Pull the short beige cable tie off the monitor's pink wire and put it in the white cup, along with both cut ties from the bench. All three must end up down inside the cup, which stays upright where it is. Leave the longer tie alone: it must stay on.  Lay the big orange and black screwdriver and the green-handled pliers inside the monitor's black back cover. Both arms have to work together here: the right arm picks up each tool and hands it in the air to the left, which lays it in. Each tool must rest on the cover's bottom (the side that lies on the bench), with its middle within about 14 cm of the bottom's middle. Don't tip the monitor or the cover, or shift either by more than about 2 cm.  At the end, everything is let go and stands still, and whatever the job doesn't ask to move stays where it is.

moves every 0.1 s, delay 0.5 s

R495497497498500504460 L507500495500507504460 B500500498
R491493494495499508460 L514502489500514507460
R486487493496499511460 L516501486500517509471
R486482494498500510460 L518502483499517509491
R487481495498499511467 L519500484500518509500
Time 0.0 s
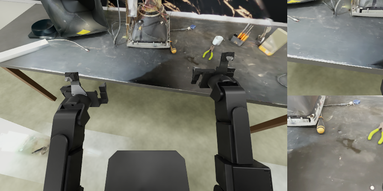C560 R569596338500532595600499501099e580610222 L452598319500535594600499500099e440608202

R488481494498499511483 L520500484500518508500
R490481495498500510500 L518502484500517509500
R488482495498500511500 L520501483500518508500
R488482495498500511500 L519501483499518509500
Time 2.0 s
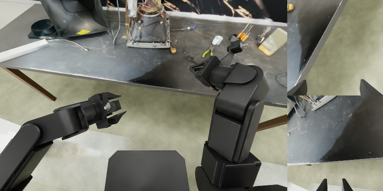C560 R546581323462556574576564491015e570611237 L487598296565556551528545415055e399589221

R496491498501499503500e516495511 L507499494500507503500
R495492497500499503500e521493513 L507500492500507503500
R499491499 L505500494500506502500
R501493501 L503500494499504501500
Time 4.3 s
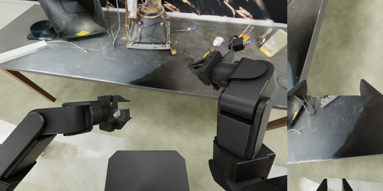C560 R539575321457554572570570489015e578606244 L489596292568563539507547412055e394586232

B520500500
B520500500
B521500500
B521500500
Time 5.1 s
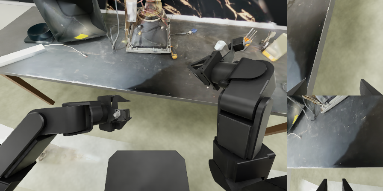C559 R540573321458554573570570488015e578604244 L489594292568563538506547412055e394584234

B521500500
B521500500
B520500500
B520500500
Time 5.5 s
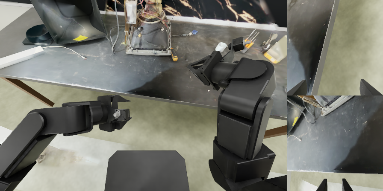C561 R536574319457554572570570489015e574604242 L485595290568563539507547412055e390584231

B520500500
B521500500
B521500500
B521500500
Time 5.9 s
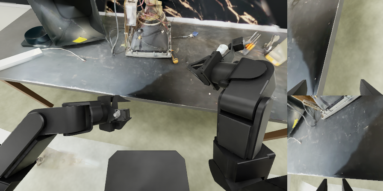C561 R536570320457554572570570489015e574601242 L485591290568563539507547412055e391581231

B521500500
B521499500
B521499500
B521499500
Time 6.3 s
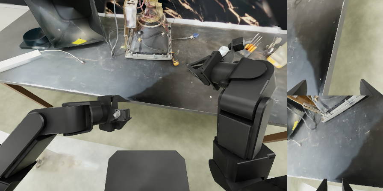C560 R540574322457554572570570489015e578604245 L489595292568563539507547412055e395584233

B521499500
B520499500
B520499500
B520499500
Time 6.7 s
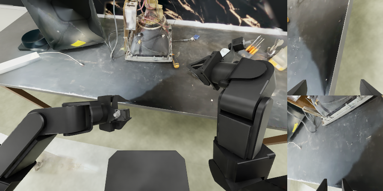C560 R541574322457554572570570489015e579605245 L490595292568563539507547412055e396584233

B521499500
B521499500
B521499500
B521499500
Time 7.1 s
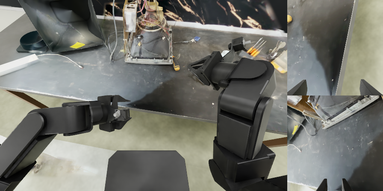C560 R539574321457554572570570489015e577605244 L488595292567563539507547412055e394584232

B521499500
B521499500
B521499500
B520499500
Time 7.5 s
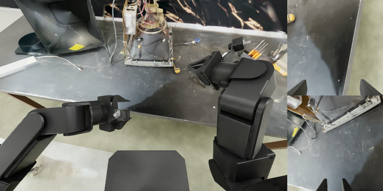C560 R538574323457554572570570489015e576604246 L487594294568563539507547412055e393584235

B520499500
B520499500
B521499500
B521499500
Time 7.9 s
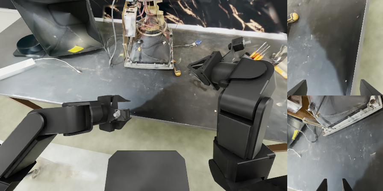C560 R539576321457554572570570489015e578606244 L488597291568563539507547412055e394586232

B521499500
B521499500
B521499500
B521499500
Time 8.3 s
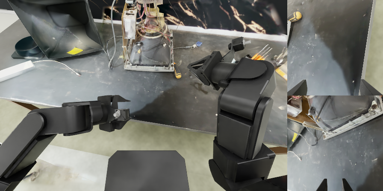C560 R541576320457554572570570490015e580606243 L491597290567563539508547412055e397586230

B521499500
B521499500
B520499500
B520499500
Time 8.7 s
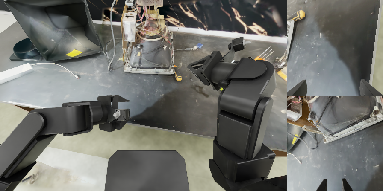C560 R540578324457554572570570489015e578609247 L489599294567563539507547412055e395588235

B520499500
B521499500
B521499500
B521499500
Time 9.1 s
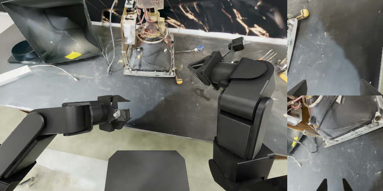C560 R542574322457554572570570490015e580604246 L491595292567563539508547412055e397584232

B521499500
B521499500
B521499500
B521499500
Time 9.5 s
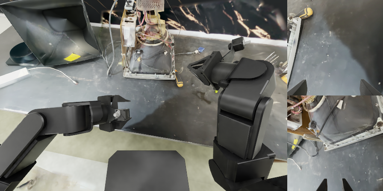C559 R537574324456554572570570490015e576605247 L487595294567563539508547412055e393585234

B521499500
B520499500
B520499500
B520499500
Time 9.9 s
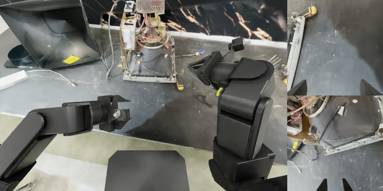C560 R538576320457554572570570489015e576606244 L487597291567563539508547412055e393586231

B520499500
B521499500
B521499500
B521499500
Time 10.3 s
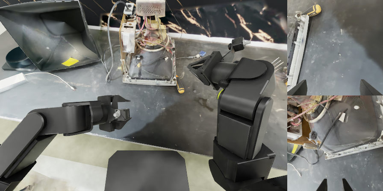C560 R542572320456554572570570490015e581603244 L492593290567563539508547412055e398583230

B521499500
B521499500
B521499500
B521498500
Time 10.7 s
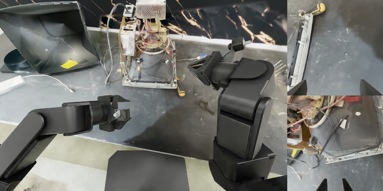C560 R534574320457554572570570489015e572604243 L483595291568563539507547412055e389584232

B521498500
B521498500
B520499500
B520499500
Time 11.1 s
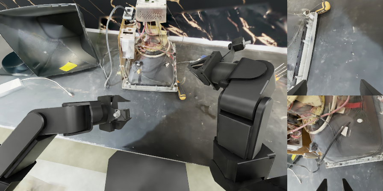C560 R540574320457554572570570489015e578604243 L489595291568563539507547412055e394584232

B520499500
B521499500
B521499500
B521499500
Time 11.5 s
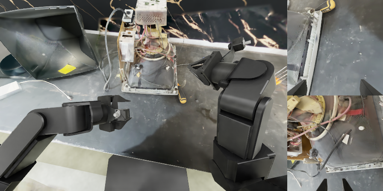C560 R540574321457554572570570489015e579605244 L489595291568563539507547412055e395585232

B521499500
B521499500
B521499500
B521499500
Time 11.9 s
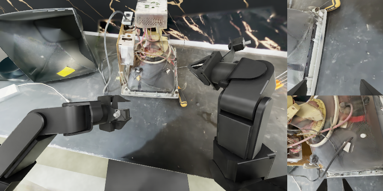C561 R539574320457554572570570489015e578604243 L489595290567563539507547412055e394584231

B521499500
B520499500
B515499500
B510499500
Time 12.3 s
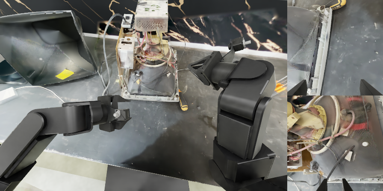C560 R539576321457554572570570489015e578606244 L489597291567563539508547412055e395586232

B506499500
hold
hold
hold
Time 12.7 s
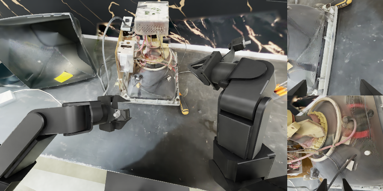C560 R542575322457554572570570489015e580606244 L491596292568563539507547412055e397586232

hold
R493508510
R487516521499499501500
R480525526497498502500e495500508
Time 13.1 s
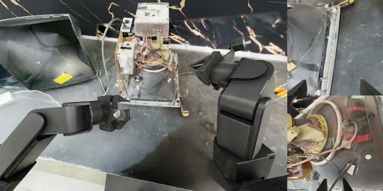C560 R538570321458554572570570489015e576600244 L487591292568563538507547412055e393580233

R483518519498499502500e498498509
R485515518
R487513520
R485516521
R484511515
R485507513
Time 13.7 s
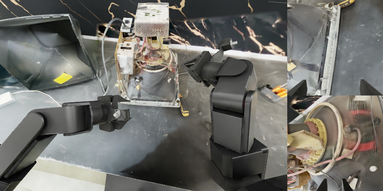C560 R535575328457554572570571490015e575600244 L487591291568563538507547412055e393580233

R488506511
R487505510
R488504508
R488502508
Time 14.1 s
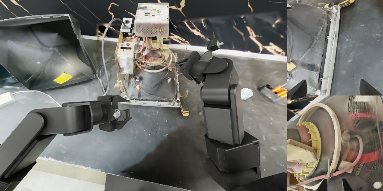C560 R532581334458555572571569489015e574600246 L487591291568563538507547412055e393580233

R489502507
R489502507
R489502507
R490500505
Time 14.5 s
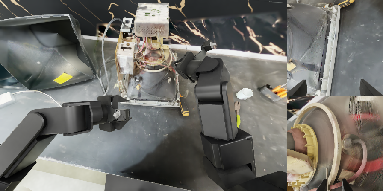C560 R530584338458555572571569489015e572600247 L487591291568563538507547412055e393580233

R491498503
R492497502e498499505
R492497502
R494497502
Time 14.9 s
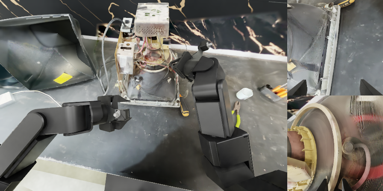C560 R528586340458555572571569489015e571600248 L487591291568563538507547412055e393580233

R496498502
R497498502
R497499501
R497499500
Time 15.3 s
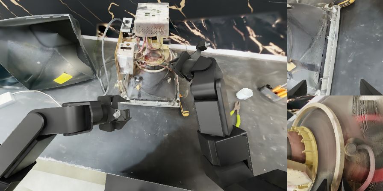C560 R527586341457554572571570489015e570600249 L487591291568563538507547412055e393580233

R498500500
hold
hold
hold
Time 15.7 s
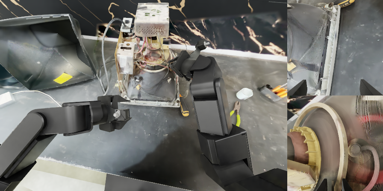C560 R526585341457554572571570490015e570600249 L487591291568563538507547412055e393580233

R499500500500500500484
R499500500500500500484
hold
hold
hold
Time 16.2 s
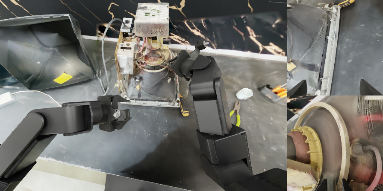C560 R526585341456554572571570490015e570600249 L487591291568563538507547412055e393580233

hold
R504493498
R508487497
R511481496
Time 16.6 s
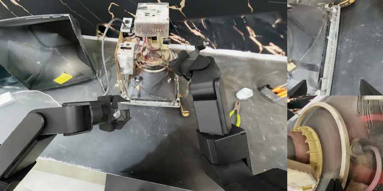C560 R526585341456554572570570490001e570600250 L487591291568563538507547412055e393580233

R515477495
R521475488503501499499
R524471482503501498499
R527460473506501498499
R531453467508502498499
R532465464504502498499e552482503
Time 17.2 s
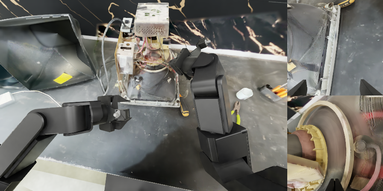C560 R526582340455555570569571488001e570599251 L487591291568563538507547412055e393580233

R530468464503501498499e559475506
R520477477504498496499
R509487491504499498499
R503499497
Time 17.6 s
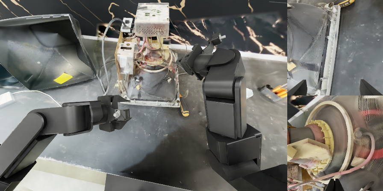C560 R533571330455556570569571488001e580596253 L487591291568563538507547412055e393580233

R504500499
R504501499
R504501499
R503501499
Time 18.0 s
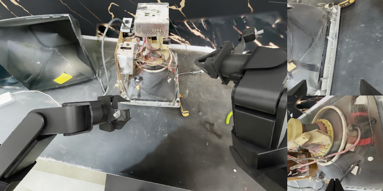C560 R541563321456554571570571489001e592591254 L487591291568563538507547412055e393580233

R502501499
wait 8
R504505502499500498499e504499498
R517520509496501492499e514496492
R536542517490502484499e529490485
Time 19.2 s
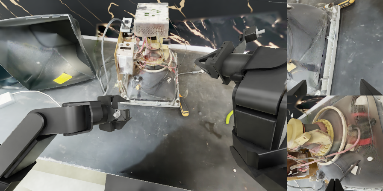C560 R541563321456554572570571490001e593591254 L487591291568563538507547412055e393580233

R559566521483503478499e542483477
R580577520480504475499e550476472
R600580513478506475499e552469470
R612576503476506477499e551463471
R619566493477506479499e547459472
R618551486480507482499e540459475
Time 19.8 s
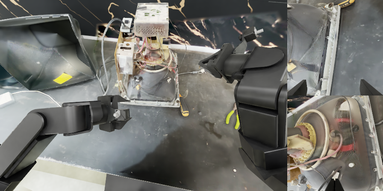C560 R553574326467567567582555486001e603586249 L487591291568563538507547412055e393580233

R606537480483507486499e532462479
R583524480487506491499e523470485
R553515485492505495499e513481491
R523510492496503498499e505493496
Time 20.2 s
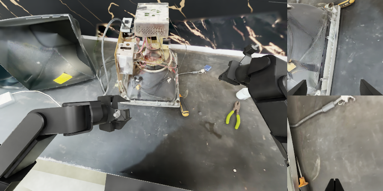C560 R587597329491587549594524475001e620575240 L487591291568563538507547412055e393580233

R504508495
R499507497
R499507497
R499507497
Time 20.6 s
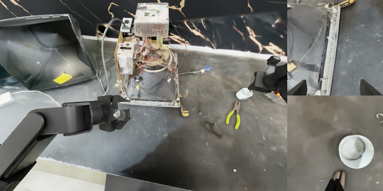C560 R623607323510594532594501467001e632561233 L487591291568563538507547412055e393580233

R499506497
R499506497
R499505498
R499503499
R499502499
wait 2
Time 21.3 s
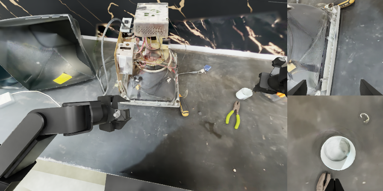C560 R627608322512594531594499465001e633559232 L487591291568563538507547412055e393580233

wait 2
R503508508495500502499
R506516515491501504499
R507510517495502503499
R504509514497502502499e500494519
R502513509496500502499e501493517
R507512510496500500499
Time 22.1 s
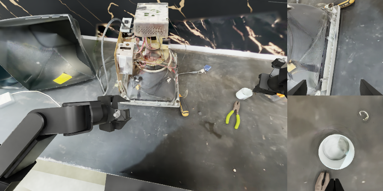C560 R627611320511596526594499467001e633559233 L487591291568563538507547412055e393580233

R509501509
R504502507
R499505505e501495507
R498507505e501495508
